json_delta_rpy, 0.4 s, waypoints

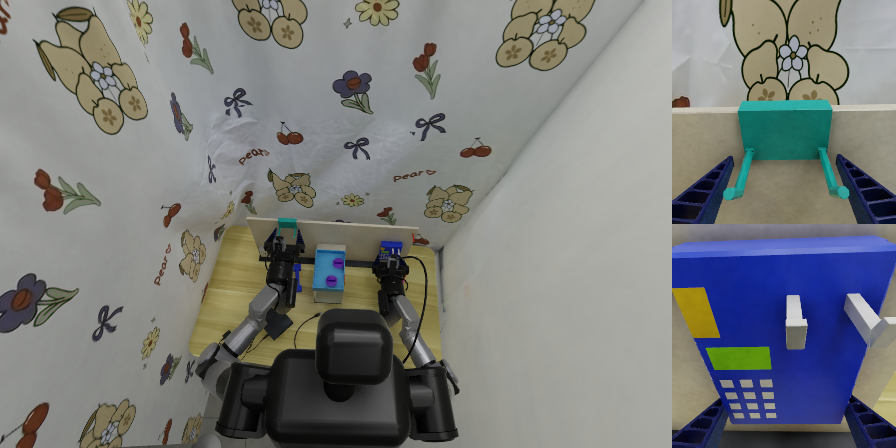R 565 -219 106, 96 -1 -28, 0 -100 1, 84. L 580 197 275, 100 -3 -3, -3 -100 0, 85. Camera -82 22 1413, 52 -1 -85, 2 -100 2

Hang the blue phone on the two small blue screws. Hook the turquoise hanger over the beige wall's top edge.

{"right": {"position": {"x": -1.0, "y": 0.5, "z": -6.3}, "rotation": {"roll": -0.2, "pitch": -0.2, "yaw": -0.1}, "grip": 0.41}, "left": {"position": {"x": 0.0, "y": 0.1, "z": 0.2}, "rotation": {"roll": -0.1, "pitch": 0.1, "yaw": 0.5}}}
